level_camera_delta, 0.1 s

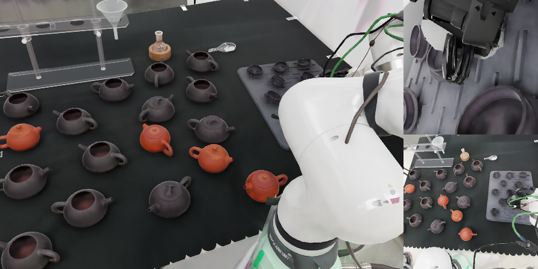R 428 678 958, -40 56 73, 88 0 48, 54, tips -13 -77 261, -14 1 267, -38 -48 187, -55 -49 184, -73 -50 175. Camera 724, 2 70 71, 100 -4 0

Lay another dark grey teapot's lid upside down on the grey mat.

R500499498500500500485t500500500i500500500
